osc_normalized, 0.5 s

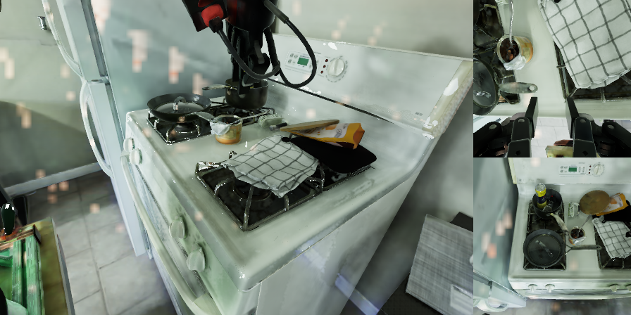R 510 -21 232, 22 36 -91, -24 -88 -41, 34. Camera 231 -365 341, 53 66 -53, 79 -61 4

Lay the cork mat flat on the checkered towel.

[0.342, -0.047, -0.116, 0.125, -0.164, -0.180, 0.23]
